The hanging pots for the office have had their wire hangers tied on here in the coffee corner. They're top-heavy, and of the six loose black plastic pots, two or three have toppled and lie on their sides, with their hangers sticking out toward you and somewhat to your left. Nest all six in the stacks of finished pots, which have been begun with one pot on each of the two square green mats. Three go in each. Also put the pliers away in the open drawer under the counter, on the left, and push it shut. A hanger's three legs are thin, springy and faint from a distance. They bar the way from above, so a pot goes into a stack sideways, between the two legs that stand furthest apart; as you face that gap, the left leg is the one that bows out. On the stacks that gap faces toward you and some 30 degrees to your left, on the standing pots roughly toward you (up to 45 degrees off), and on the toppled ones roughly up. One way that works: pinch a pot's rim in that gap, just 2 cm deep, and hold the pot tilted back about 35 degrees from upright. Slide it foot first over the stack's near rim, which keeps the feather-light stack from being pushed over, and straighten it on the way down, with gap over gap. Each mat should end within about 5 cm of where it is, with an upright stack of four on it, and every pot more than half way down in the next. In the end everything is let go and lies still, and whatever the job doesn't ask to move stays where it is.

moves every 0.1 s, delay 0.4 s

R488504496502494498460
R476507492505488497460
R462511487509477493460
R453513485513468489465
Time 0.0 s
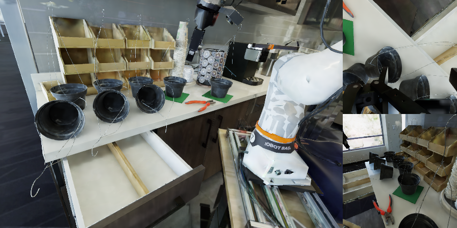C527 R521529407482596522480519404087e644465349

R448514485515461485475
R445512486516457483485
R444510487517455482494
R443509488517455481500
R444509488518455480500
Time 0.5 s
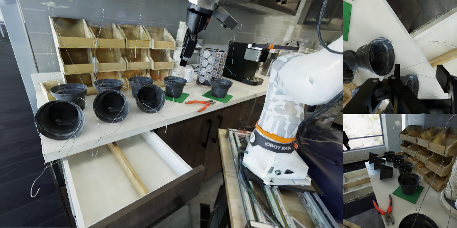C527 R511533401483595527507529405045e638460353

R444509487518455479500
R443509486518455478500
R443509486517455477500
R442509485517456477500
R442510485517456476500
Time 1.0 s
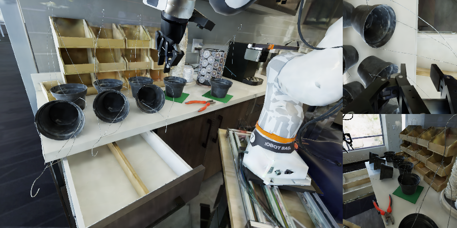C527 R495538396486591539563538432039e620450361

R442510485518457476500
R442510484518458475500
R443510484519459474500
R443509484520460473500
R443509484520461472500
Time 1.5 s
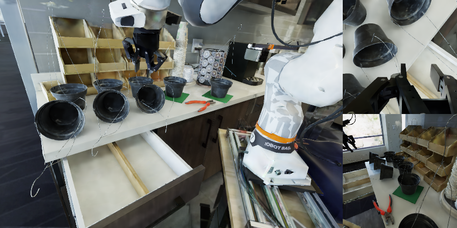C527 R478543390487585550596524486039e599445363

R442509484521461472500
R441509484521462472500
R441509483522463471500
R441510483522464471500
R441510483523465470500
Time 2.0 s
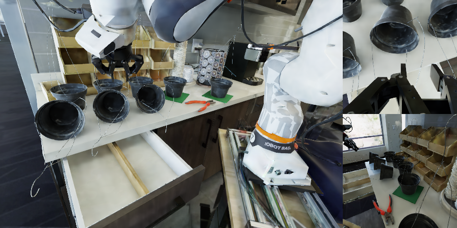C527 R460547383484577561592489538039e578447362

R441510483524466470500
R441510483524467470500
R441511483525468469500
R441511484526469469500
R442512485527470469500
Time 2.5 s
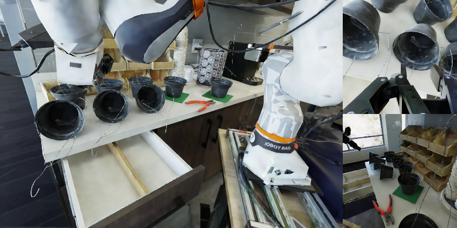C527 R442552377478566571554447566039e559453359

R443514486527471469500
R449515489526475471500
R454515492524478473500
R464516497520483478500
R472516501517486482500
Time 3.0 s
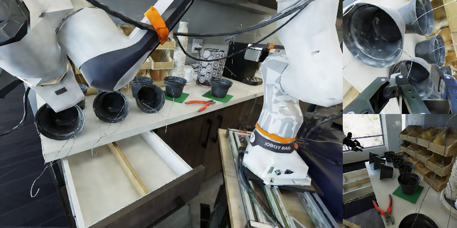C527 R424557372470553579500417556039e543463355

R481509503512492488500
R487502502508496493500
R490495501506498497500
R491492499504499499500
R493492500504499500500
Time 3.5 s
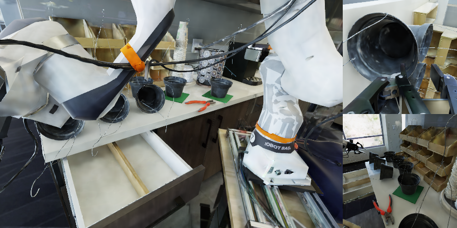C527 R414566371465545582465412533039e533472353

R494493500503499500500
R495495500
R496498500
R498499500
hold
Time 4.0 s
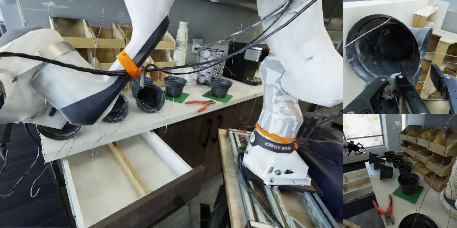C527 R412565371465543583463412530039e531475352

hold
hold
hold
hold
R496504511
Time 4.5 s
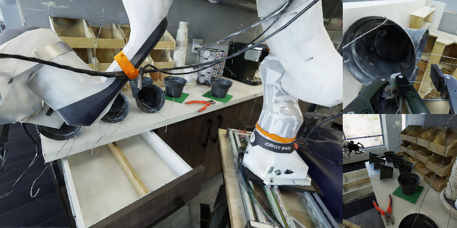C527 R411565371464542583463412528039e531475351

R491508521
R487513529
R483518532
R484518527497499499500
R485517521497499499500
R489512512497498499500
R491509505497498500500
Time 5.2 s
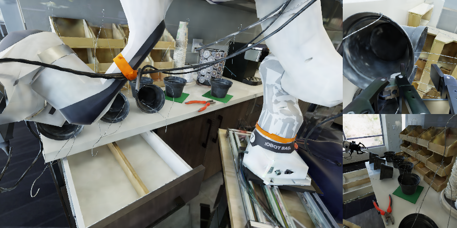C527 R409566378465540585463411527039e530477352

R494506501497498500500
R495505499497498500500
R495505499497498500460
R496505500497498500460
R496505500497498500463
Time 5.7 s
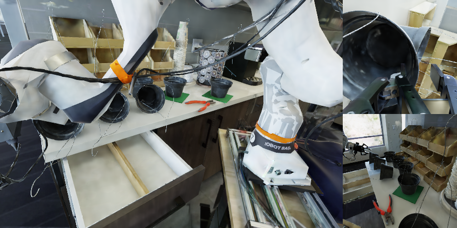C527 R407569383466540585462411527039e527479354

R497504501497499500473
R498503501498499500483
R499502500498500500493
hold
R501501498
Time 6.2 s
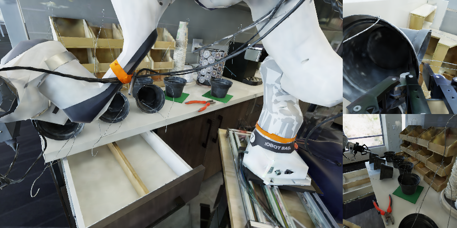C527 R406570383465541584462412528007e527479355

R501501498
R501501499
R501500499
hold
hold
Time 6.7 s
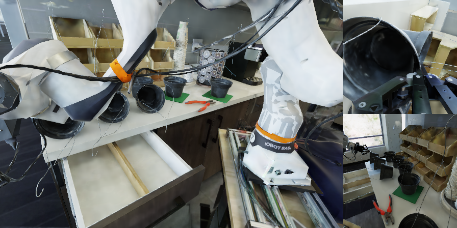C527 R405570383464542583462412529001e527479355

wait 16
R506487499498503503498
R511474498496505507498
R523455495491512516498
R534439493487517523498
R549433494483522530498
R560434497481525534498
R568442504481528536498
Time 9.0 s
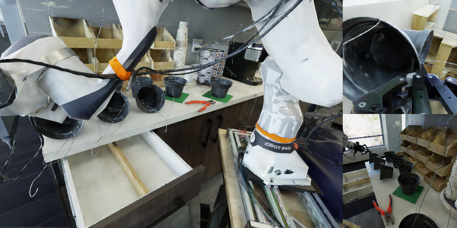C527 R406567383466545583468412534001e530476356

R573449511481529537498
R576457518482531537498
R578463523483532537498
R580468529484533537498
R581471533485534537498
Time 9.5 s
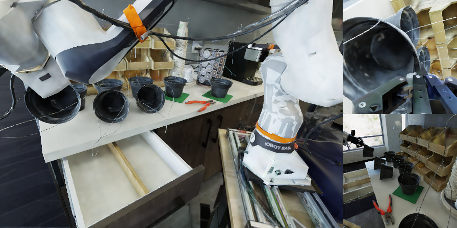C527 R421545380473552581518420557001e544462357

R583475539486535536498
R584478542486536536498
R585483547488537536498
R586486549489537537498
R587491552490537537498
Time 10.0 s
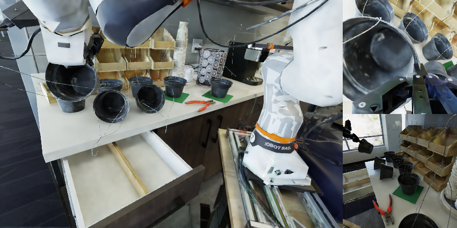C527 R446534388483559579571451551001e566450360

R587495553491537536498
R587500555492537536498
R586503555493537535498
R585507556495537534498
R584510555496536533498
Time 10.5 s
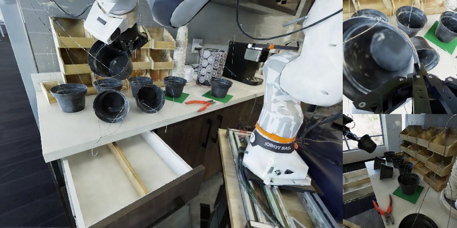C527 R474528406496563577599492512001e589445363

R582513555498536532498
R580515554500535531498
R578517555502534530498
R576518556504533528498
R575521557506533527498
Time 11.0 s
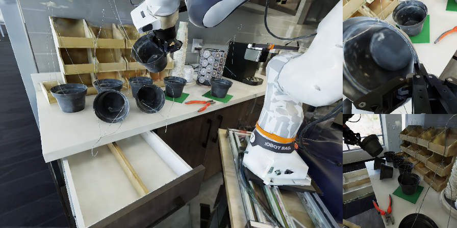C527 R505530427509568573589527463001e611447362

R574523556508533526498
R573526555509532525498
R571529554510532523498
R569532553511531522498
R567534553511531521498
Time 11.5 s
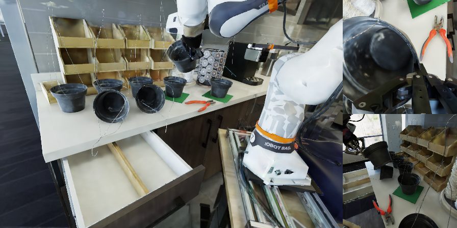C527 R534537448521570568551551431001e622451356

R559535550511528519498
R552536547510525516498
R537531541509520513498
R525526538507515510498
R511516529505509506498
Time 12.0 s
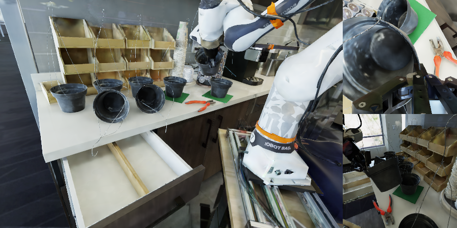C527 R562547468531569565505567426001e620451353

R503510521504504504498
R499505514503501502498
R498503510503499502498
R498502508503499502498
R499501507502498502498
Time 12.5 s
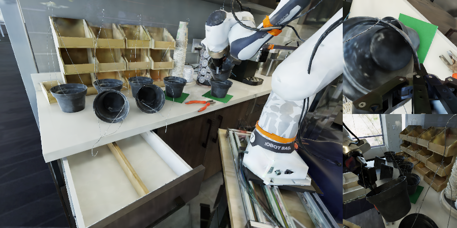C527 R573555477537569563483571432001e613447358

R500502505
R500501503
hold
hold
hold
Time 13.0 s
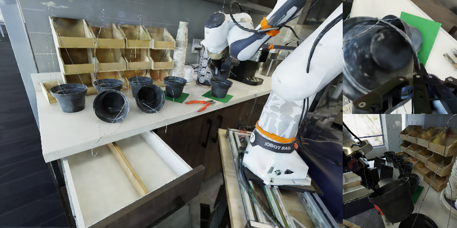C527 R573555479536568564483572433001e611447360

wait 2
R503504510502500500498
R505509519503500499498
R509514526503500499498
R510518529502500499498
R510520529501499498498
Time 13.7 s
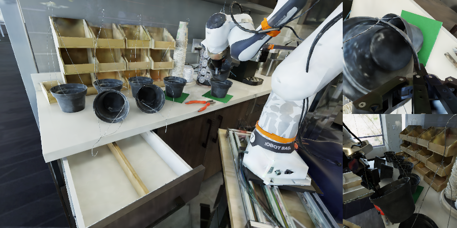C527 R573556480535568565483573434001e609447362

R510520528
R510522526499498497498
R511524525498498496498
R512526522495498495498
R514529520492498495498
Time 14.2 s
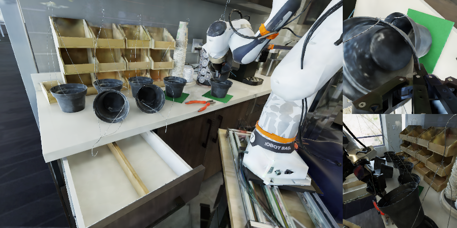C527 R577561489535565567484575436001e603446369

R511521516489499498498
R508513513487499500498
R505505509487500502498
R503500506487500504498
R502499503488500504498
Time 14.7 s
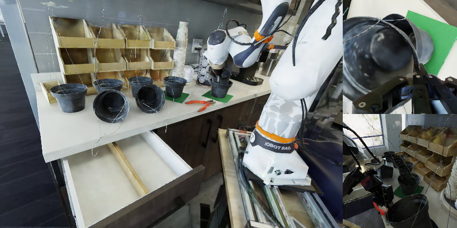C527 R582571496536569563489570430001e594446379

R502498502488500505498
R501498501489500506498
R501499500489500506498
R501500499489500506498
R501500499490500506498
